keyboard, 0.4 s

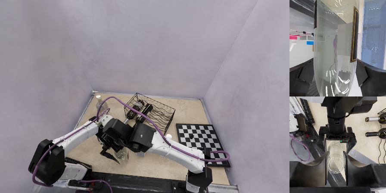R -128 569 236, -57 73 38, 55 -1 83, 33. L -113 705 225, 60 68 -42, 54 4 84, 87. Camera 873, 2 72 70, 100 -3 0

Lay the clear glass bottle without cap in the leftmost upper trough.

R> r1 x33
